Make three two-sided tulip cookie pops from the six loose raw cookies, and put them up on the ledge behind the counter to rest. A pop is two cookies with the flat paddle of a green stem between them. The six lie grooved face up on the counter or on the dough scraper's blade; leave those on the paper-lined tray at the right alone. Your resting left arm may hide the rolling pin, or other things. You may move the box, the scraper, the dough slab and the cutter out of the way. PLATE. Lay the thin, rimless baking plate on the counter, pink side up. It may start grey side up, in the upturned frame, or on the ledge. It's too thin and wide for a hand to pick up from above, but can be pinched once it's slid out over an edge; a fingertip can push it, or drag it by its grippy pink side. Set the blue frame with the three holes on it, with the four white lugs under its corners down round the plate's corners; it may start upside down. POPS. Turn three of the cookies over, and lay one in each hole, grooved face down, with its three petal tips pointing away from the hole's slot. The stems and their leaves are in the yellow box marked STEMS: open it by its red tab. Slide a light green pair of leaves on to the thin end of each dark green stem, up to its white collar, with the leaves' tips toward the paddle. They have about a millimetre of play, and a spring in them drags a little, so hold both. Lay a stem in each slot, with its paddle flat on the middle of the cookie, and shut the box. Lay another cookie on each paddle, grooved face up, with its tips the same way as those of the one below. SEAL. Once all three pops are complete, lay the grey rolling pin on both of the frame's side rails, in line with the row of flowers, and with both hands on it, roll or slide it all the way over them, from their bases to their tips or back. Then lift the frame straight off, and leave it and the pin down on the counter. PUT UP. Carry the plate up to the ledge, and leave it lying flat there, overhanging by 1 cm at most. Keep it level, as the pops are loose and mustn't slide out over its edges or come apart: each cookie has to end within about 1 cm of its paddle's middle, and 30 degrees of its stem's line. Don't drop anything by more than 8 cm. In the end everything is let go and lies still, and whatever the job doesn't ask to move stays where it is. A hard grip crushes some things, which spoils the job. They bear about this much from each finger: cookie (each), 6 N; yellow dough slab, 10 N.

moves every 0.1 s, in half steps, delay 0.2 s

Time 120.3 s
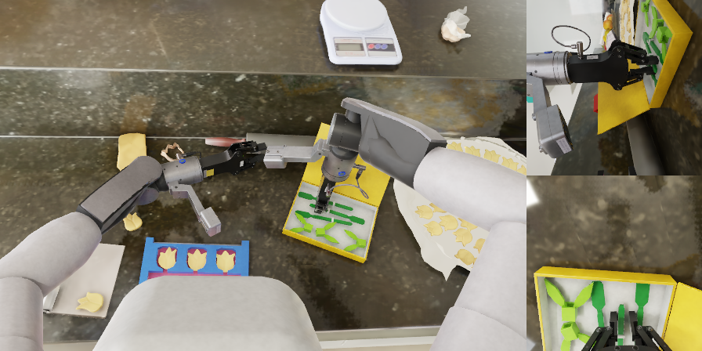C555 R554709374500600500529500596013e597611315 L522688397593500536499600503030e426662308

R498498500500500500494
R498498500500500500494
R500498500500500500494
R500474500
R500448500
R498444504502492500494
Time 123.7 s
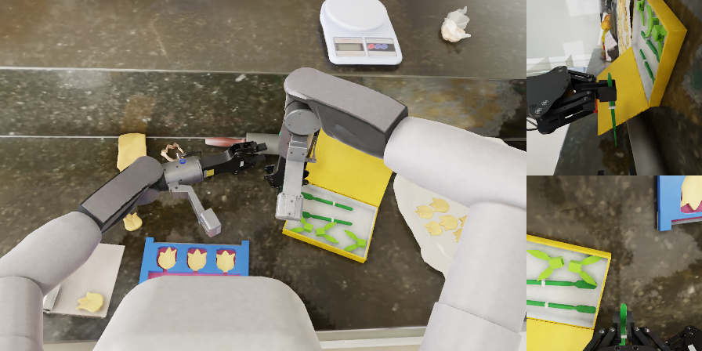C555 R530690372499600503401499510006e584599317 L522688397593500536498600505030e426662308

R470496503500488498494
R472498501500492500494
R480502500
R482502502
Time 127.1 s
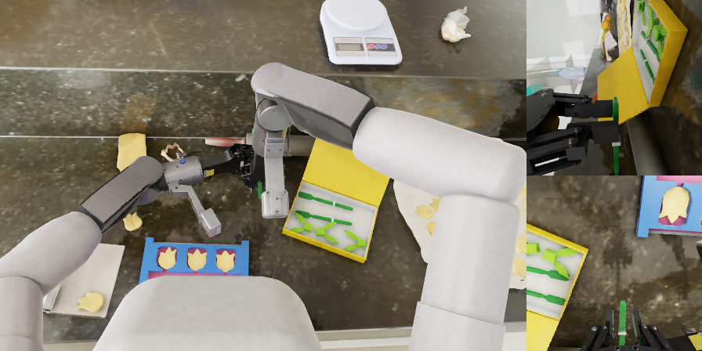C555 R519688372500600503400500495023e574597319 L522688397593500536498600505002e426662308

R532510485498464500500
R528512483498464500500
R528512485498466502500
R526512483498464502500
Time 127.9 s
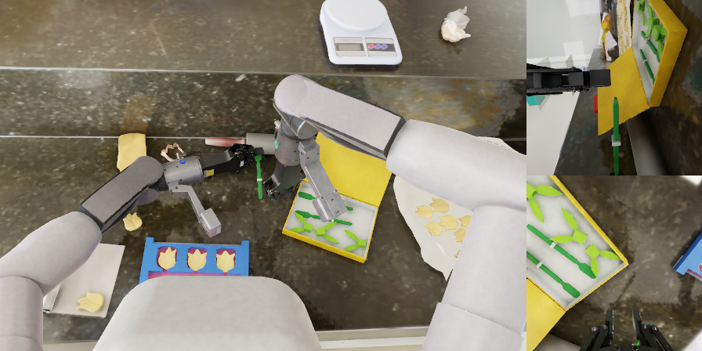C555 R530689368499600503414500449023e586600317 L522688397593500536498600505002e426662308

R544506485498458496500e502462478
R542508480498458496500e520486484
R538510482498460498500
R530512481498464500500
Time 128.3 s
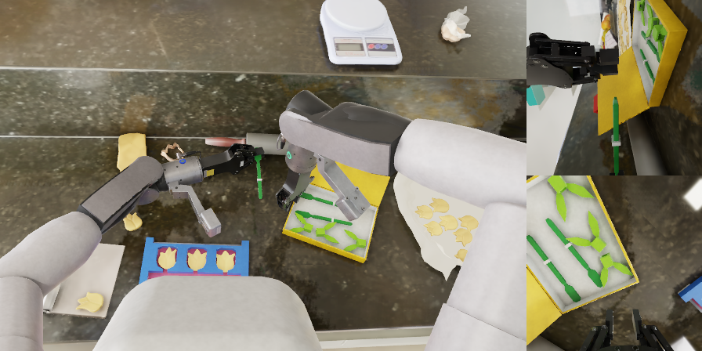C555 R536691366499600502430501429023e586594314 L522688397593500536498600505002e426662308

R524512482498466502500e518490486
R526512483498464502500e510482483
R521504490498478500500
R513510493498492500500
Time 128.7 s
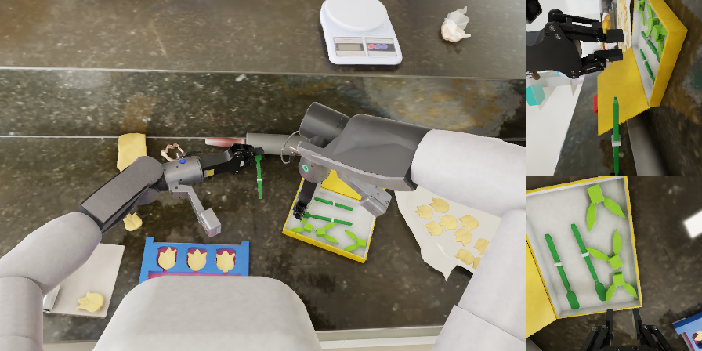C555 R542693363500600501452500412023e591594311 L522688397593500536498600505002e426662308

R510518497500494500500
R511520493
R509518491500496500500e518520502
R507516495500494500500e520522502
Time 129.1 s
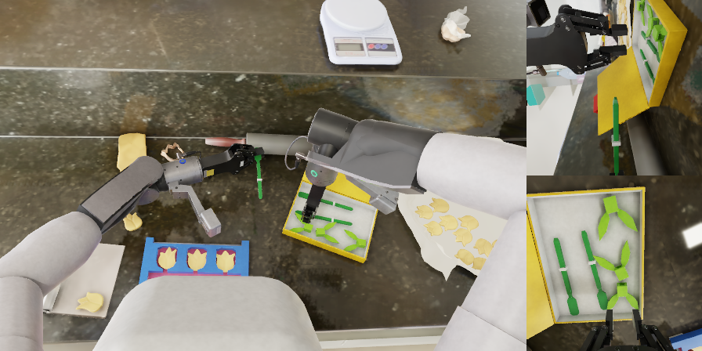C555 R545695362500600500459500409023e592593310 L522688397593500536498600505002e426662308

R503516494
R503514494498496502500
R505514494
R505510494
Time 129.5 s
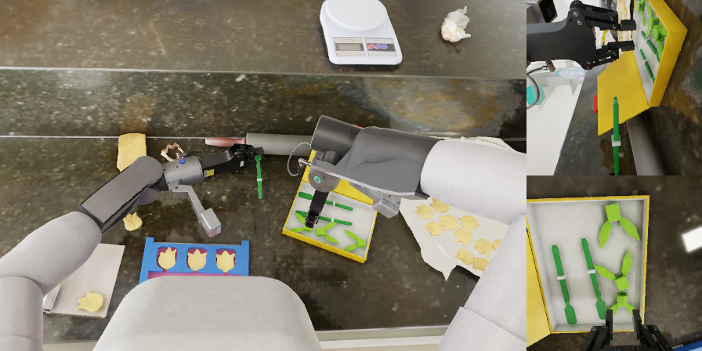C555 R547698361500600500462500408023e595596310 L522688397593500536498600505002e426662308

R502506496
Re508510501
Re508510501
R496502498
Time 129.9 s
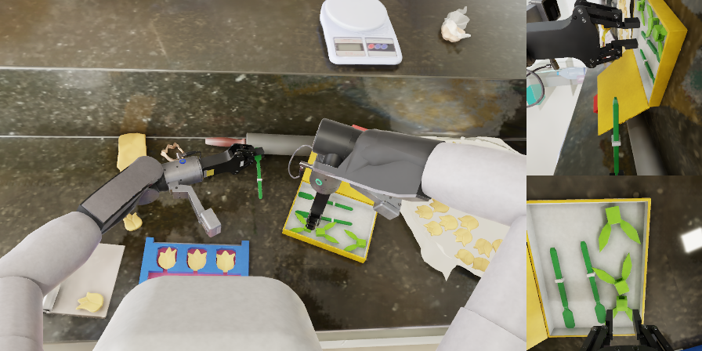C555 R548700361500600500462500407023e595596310 L522688397593500536498600505002e426662308

hold
hold
hold
hold
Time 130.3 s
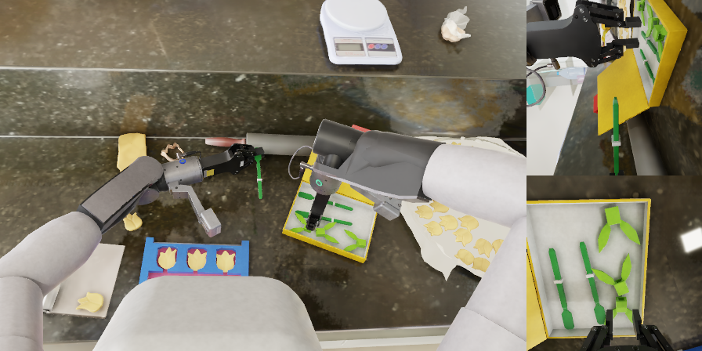C555 R548700360500600500462500407023e596597310 L522688397593500536498600505002e426662308

hold
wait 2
R502516500
R502532498500502500500
R500532496
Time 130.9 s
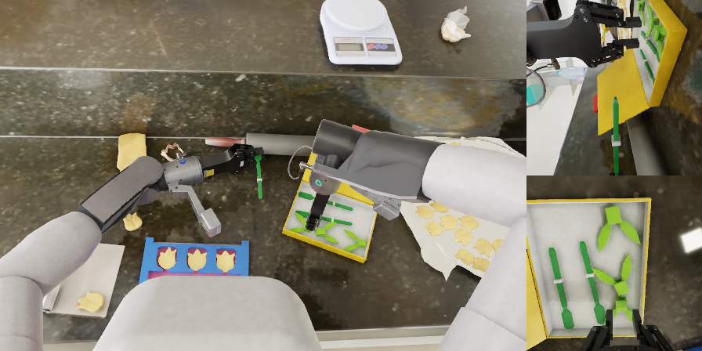C555 R548700360500600500463500407023e596598311 L522688397593500536498600505002e426662308

R500522498
R500518500
R500518502
R498512500500500500477
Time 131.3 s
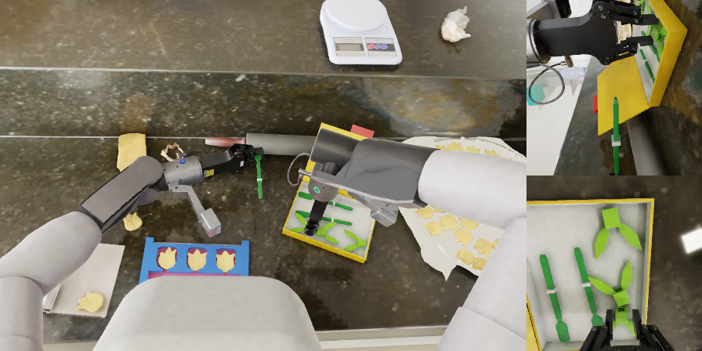C555 R548705360500600500462500408023e596601312 L522688397593500536498600505002e426662308

R498504502500500500477
R498500502502500500486
R500500502502500500486e506508499
R500500498500500500486
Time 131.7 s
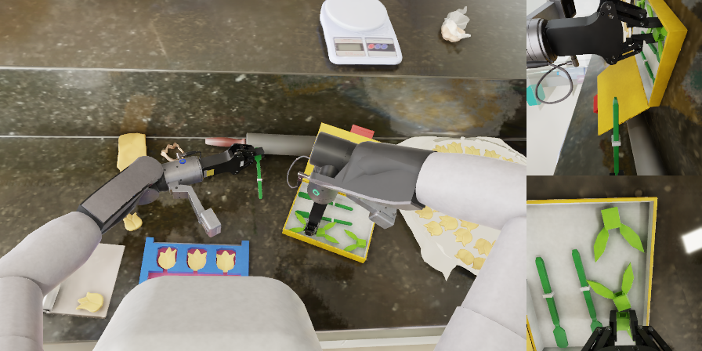C555 R548707360500600500462500408014e596602312 L522688397593500536498600505002e426662308

R496474500
R496448504
R491444509502508500490
R489454505502516500490
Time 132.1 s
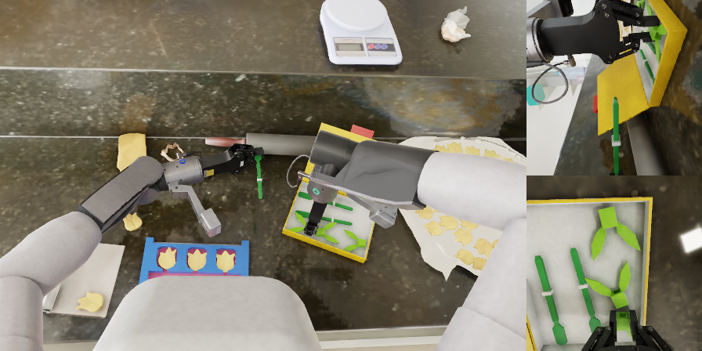C555 R548705360500600499462499408014e597602312 L522688397593500536498600505002e426662308

R480470500504526500490
R474480497504532500490
R471490489502534502490e478474502
R478490496504536498490
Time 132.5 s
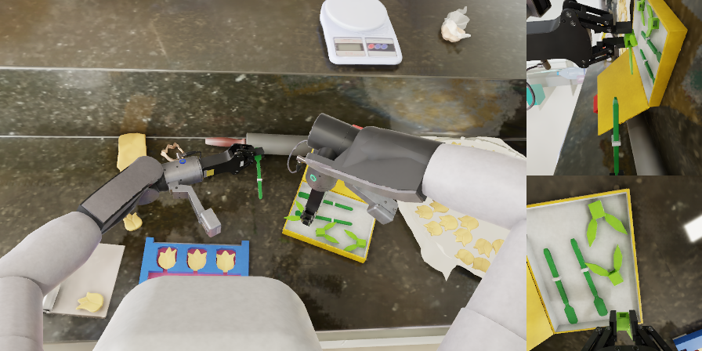C555 R544697360499600500448500415014e597599311 L522688397593500536498600505002e426662308

R482488498504536496490
R480490496502536498490
R480488496504536498490
R480488496504536496490
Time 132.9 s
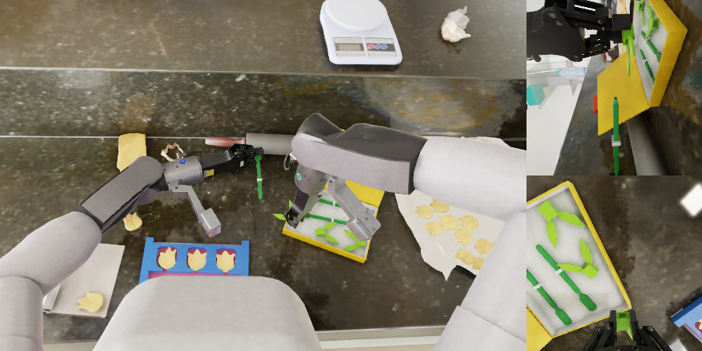C555 R538695357497600501426499432014e591593311 L522688397593500536498600505002e426662308

R481488494502534496490e474478497
R480490496502534496490e488492499
R473492491502536502490
R473492489502534500490
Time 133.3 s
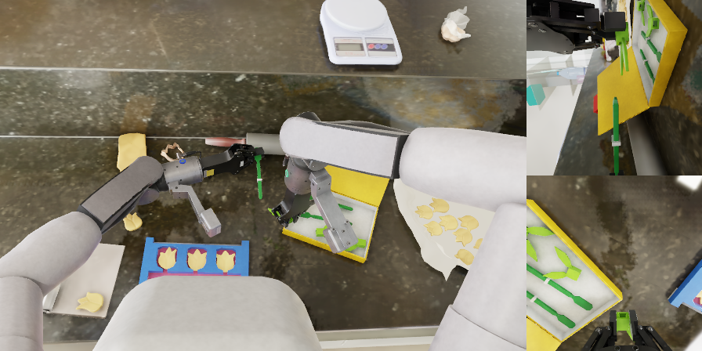C555 R534693356499600503411500455014e583585309 L522688397593500536498600505002e426662308

R477490491502534498490e494498499
R477490491502534498490e508510505
R464494494502528502490
R462496500502522502490
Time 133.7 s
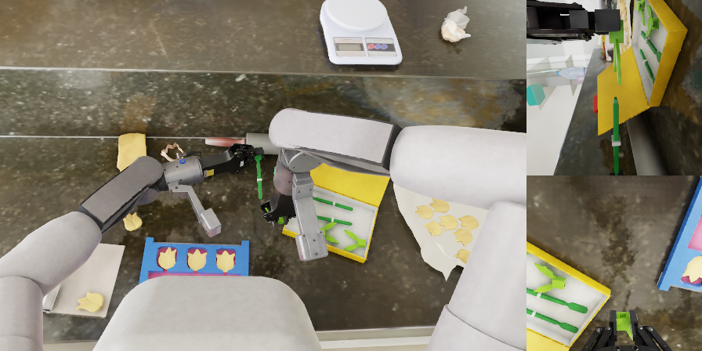C555 R528691355500600504402501481014e580584309 L522688397593500536498600505002e426662308

R466498514500510500490e497530524
R475498524e507544529
R476502522
R487502511
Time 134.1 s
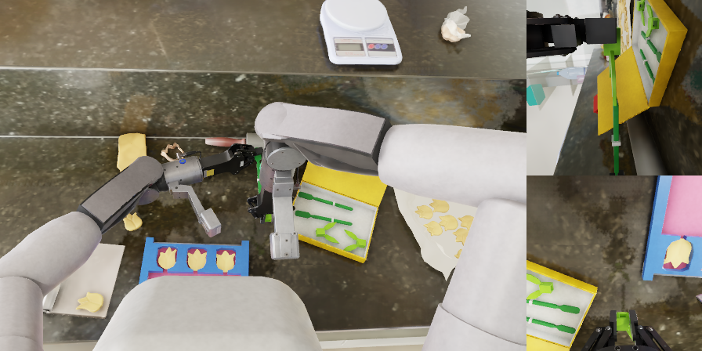C555 R522690356500600505400501494014e579586312 L522688397593500536498600505002e426662308

R495502512
R497500514e511524511
R496500516e511526511
R495502512
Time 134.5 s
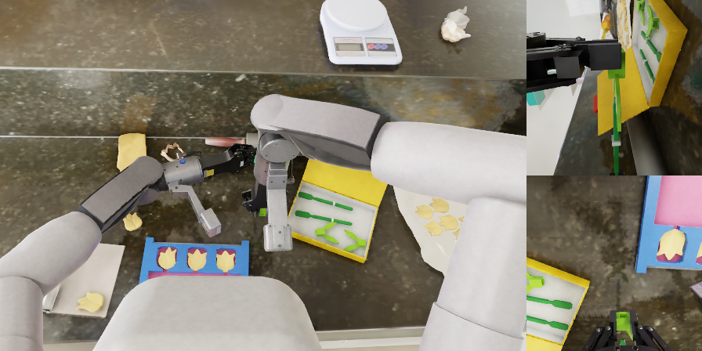C555 R520690359500600505400500494014e578590315 L522688397593500536498600505002e426662308

R499500514
R498498516
R499500512
R500500504
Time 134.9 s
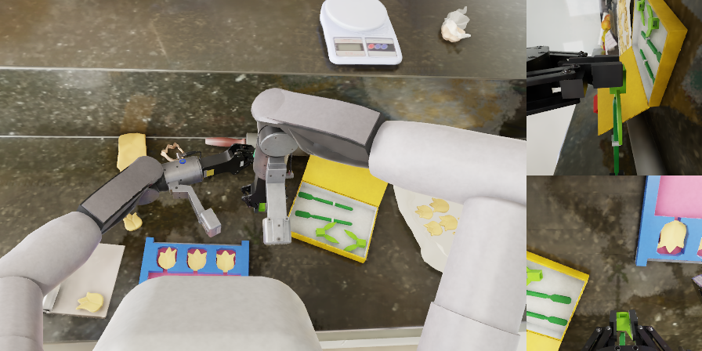C555 R520691362499600505400500495014e579593316 L522688397593500536498600505002e426662308

hold
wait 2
R498498500502498500490
R500498498504498500490
R500498500
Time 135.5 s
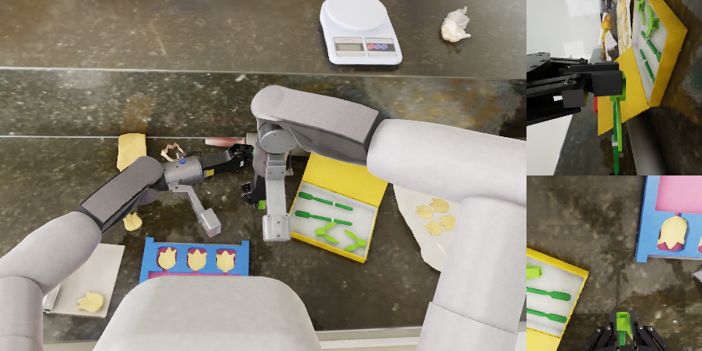C555 R520690363500600505400500494014e579594317 L522688397593500536498600505002e426662308

R499496506
R499496510
R499498508
R499500510
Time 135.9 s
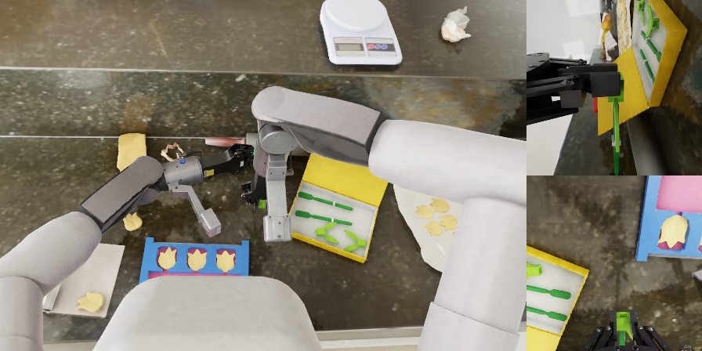C555 R520690364499600506400499494014e579594316 L522688397593500536498600505002e426662308

R499500514
R499500514
R499500514
R499500514
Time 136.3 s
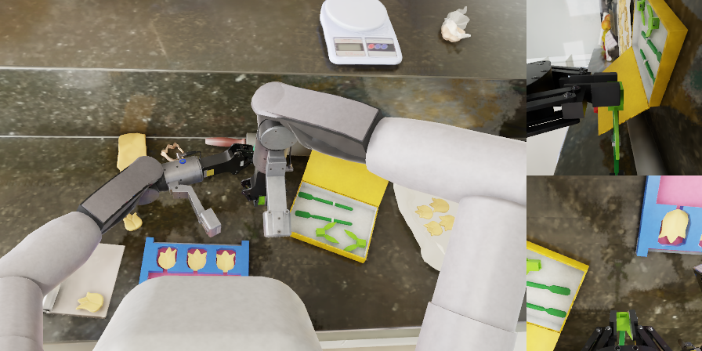C555 R519690366499600506400499494014e578594317 L522688397593500536498600505002e426662308

R499500514
R499500514
R499500514
R499500514
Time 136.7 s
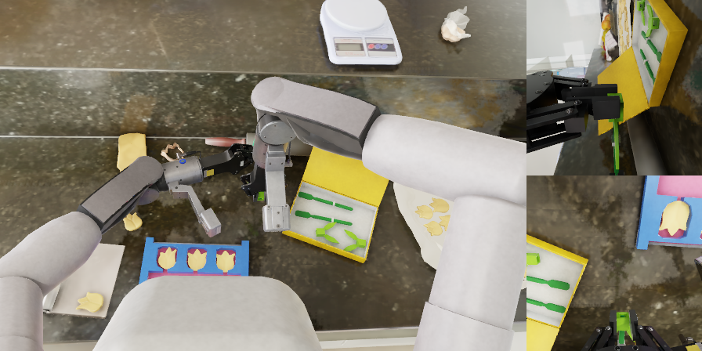C555 R519690368499600506400499494014e577595318 L522688397593500536498600505002e426662308

R499500514
R499500514
R499500512
R499500512
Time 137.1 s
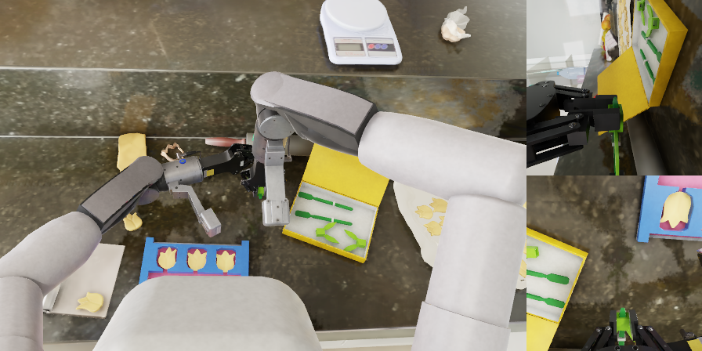C555 R519690371499600506400499494014e575596319 L522688397593500536498600505002e426662308

R499500514
R499500514
R499500514
R499500514
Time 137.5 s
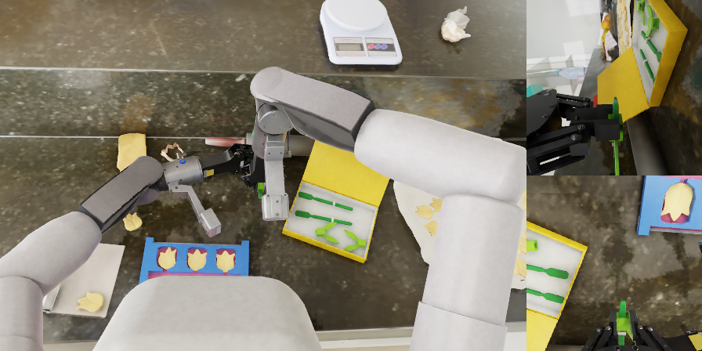C555 R519690373499600506400499494014e574597319 L522688397593500536498600505002e426662308

R500500514
R501498510 L504498496
R503498508 L504498496
R500500500500500500490 L505496494
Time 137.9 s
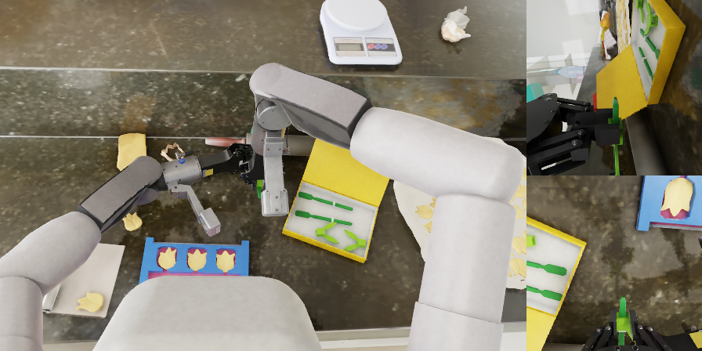C555 R518690375499600505400499493014e573598320 L521688398593500537498600505002e426662308

L505496494
L505498494
L504498496
L504498496
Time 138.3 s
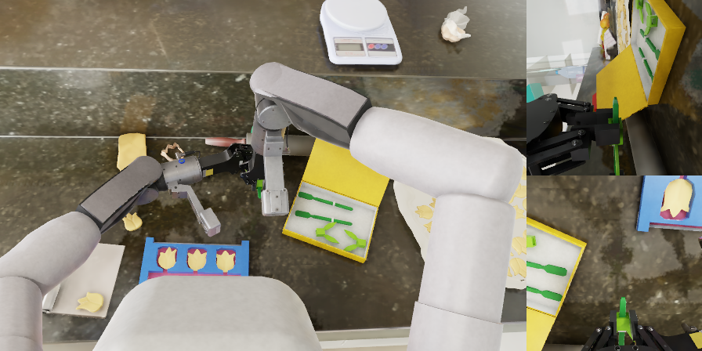C555 R518690375499600504400499493014e573598320 L521688398593500537497600505002e426662308

L504498496500502498528
L504498496500502498528
L502502502500500500522
L495502506500498502505
L498500504
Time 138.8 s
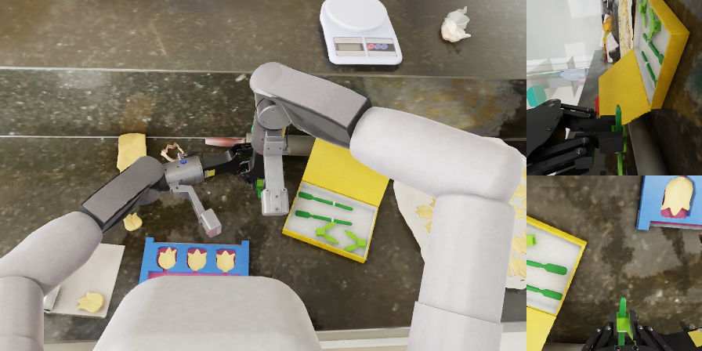C555 R518690375499600505400499493014e573598320 L522687397593499535499600505026e427662308

hold
L496498502
R503502470 L498498502
R506504440
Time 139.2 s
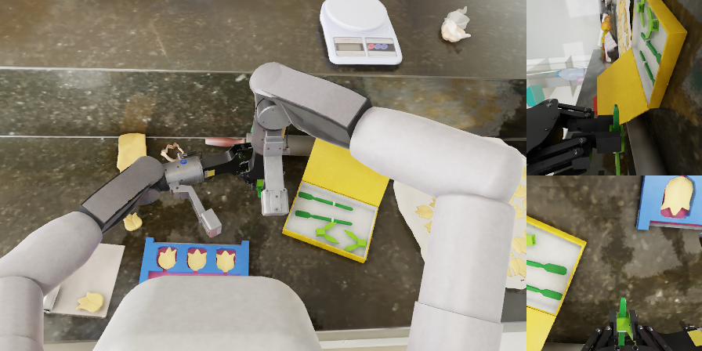C555 R518690375499600505400499493014e573597320 L522688397593500536498600505029e427662308

R510502429
R507508430
R503514430
R502516430
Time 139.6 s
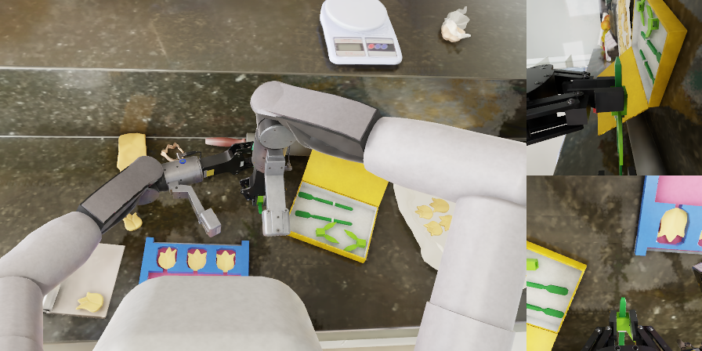C555 R519691364499600505400499493014e578595317 L522688397593500536498600505029e426662308

R502514430e529502489
R502516428e529504491
R498516427
R496516427
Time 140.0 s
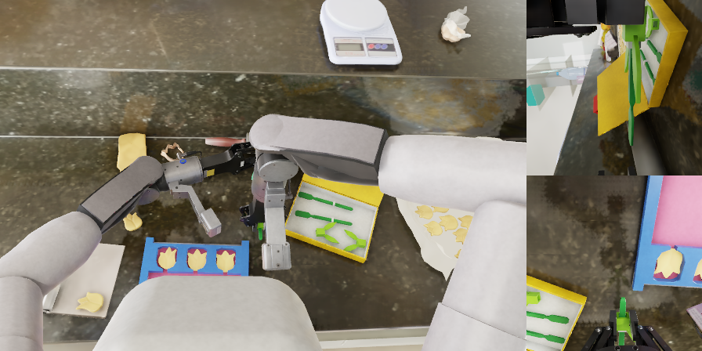C555 R519694351499600506400499494014e583593315 L522688397593500536498600505029e426662308

R492514429
R490512439
R478512443
R464514442498502500490
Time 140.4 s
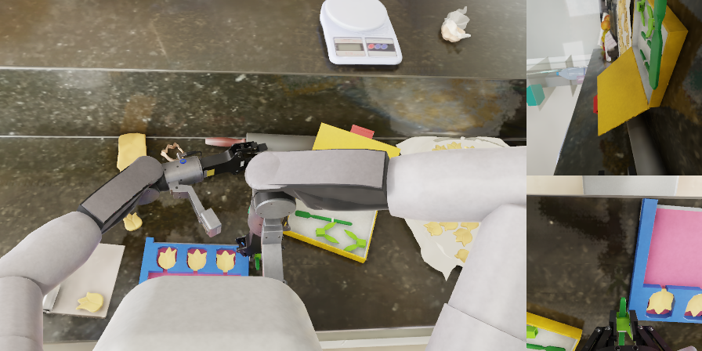C555 R518697337499600505400499494014e585593314 L522688397593500536498600505029e426662308

R471512455
R461512466
R445512470
R450510475498500500490
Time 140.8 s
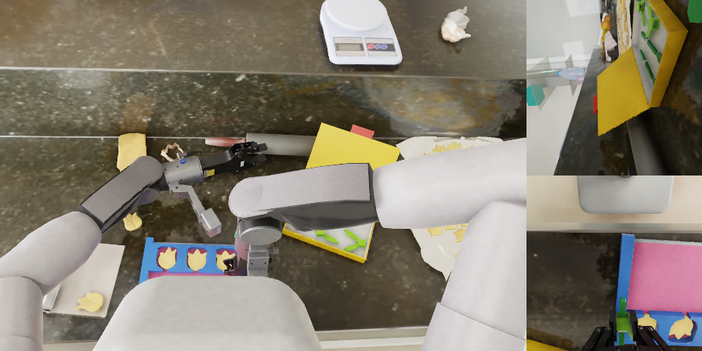C555 R512699327499600505400499495014e580592315 L522688397593500536498600505029e426662308

R448508482
R437506489498504498490
R431506489
R429508490500502500490
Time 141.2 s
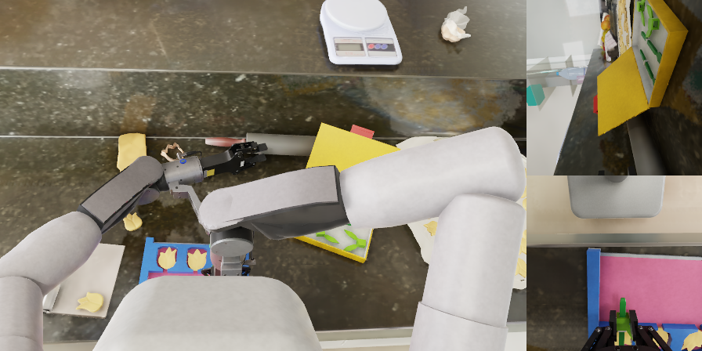C555 R501701323499600504400499496014e571593318 L522688397593500536498600505029e426662308

R429508490498502500490
R435508489
R456504493
R466504494500502500490e473522507
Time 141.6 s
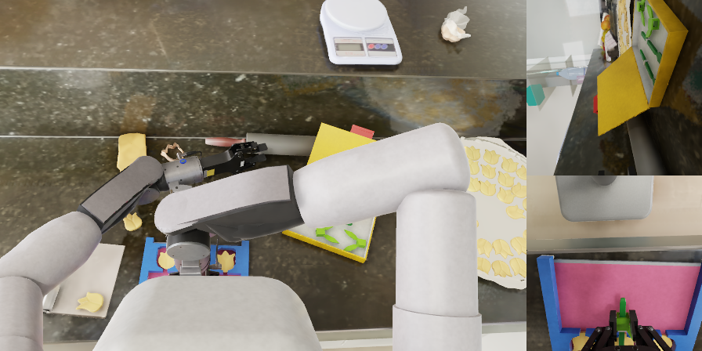C555 R487702321500600503400500498014e558596321 L522688397593500536498600505029e426662308

R466504496e475524507
R465504492
R472504495498502500490
R478502498
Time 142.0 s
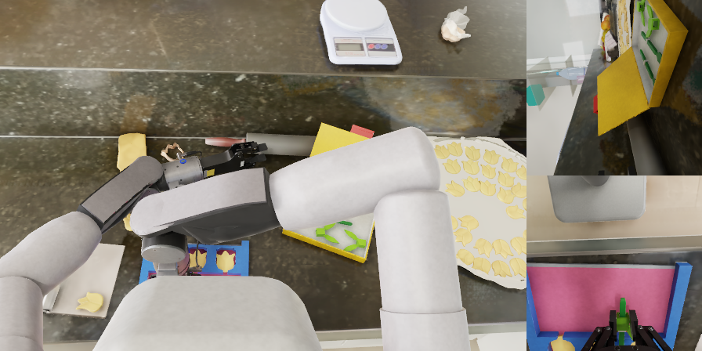C555 R480703320500600503400500499014e552600322 L522688397593500536498600505029e426662308

R482502498
R484502498
R486502499
R486502497
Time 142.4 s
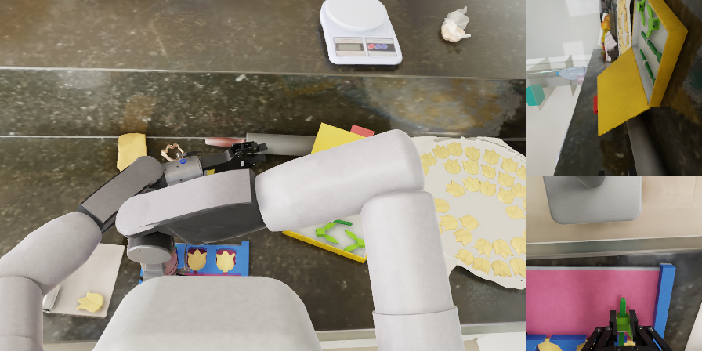C555 R476703320500600502400500500014e548601322 L522688397593500536498600505029e426662308

R486502497
R492502499
hold
hold
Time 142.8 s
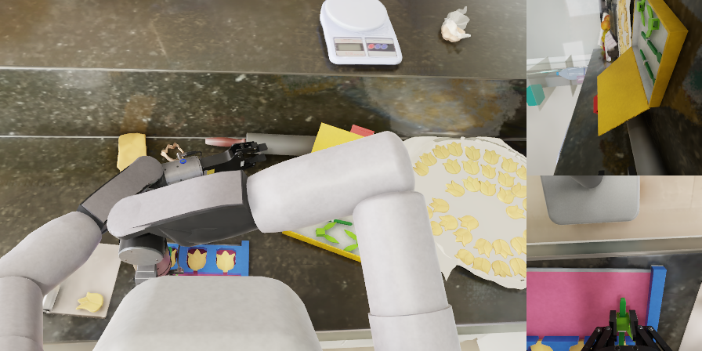C555 R473703319500600502400500500014e545602322 L522688397593500536498600505029e426662308

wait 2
R498506496498500498490
R499514494
R500516496
R504516500
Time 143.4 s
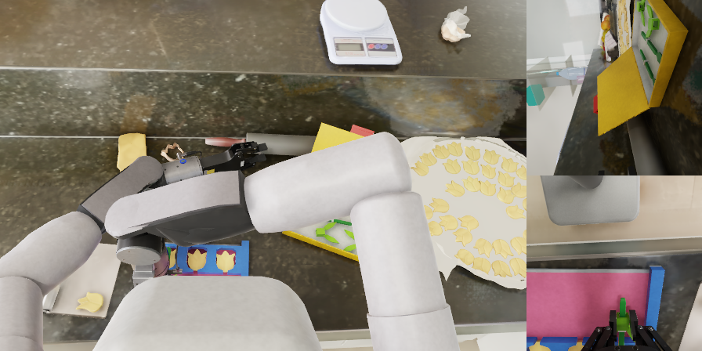C555 R473704319500600502400500500014e545602322 L522688397593500536498600505029e426662308

R500512502e503518506
R498510500e501518506
R496506498
R500504500
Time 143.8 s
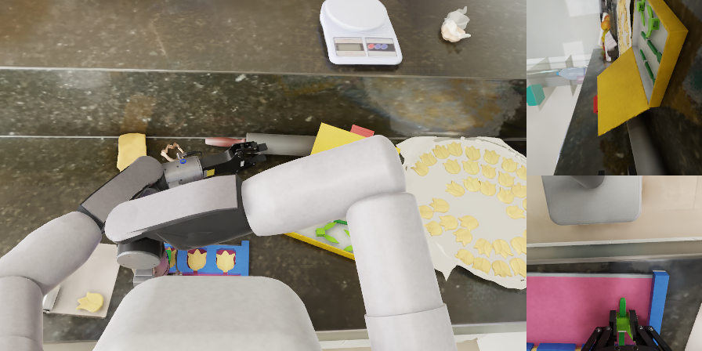C555 R473707319501600502400501500014e544605322 L522688397593500536498600505029e426662308

R502502502498500500514
R502502502498500500507
R502500502500502500506
hold
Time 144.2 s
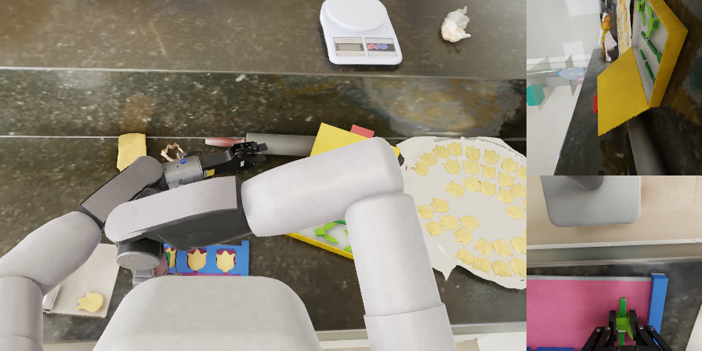C555 R472707318501600501400501499019e544606323 L522688397593500536498600505029e426662308

hold
hold
R506470503500498500500
R510440503
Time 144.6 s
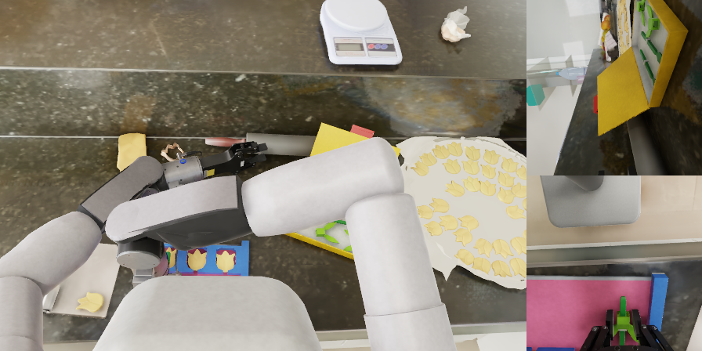C555 R473707318501600501400501500022e545605323 L522688397593500536498600505029e426662308

R531448515502488502491
R554472522502480502491
R560488521500482500494
R562494523500482500500
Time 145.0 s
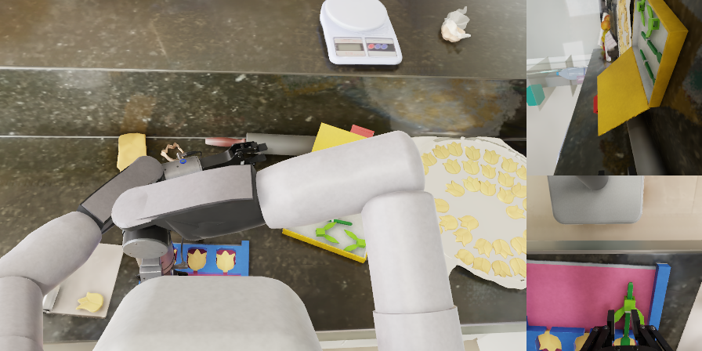C555 R477700320500600501400500494017e550601322 L522688397593500536498600505029e426662308

R568498523500480500500
R574498524500480500500e558474488
R545498515500488500500e530472485
R546496519502488498500
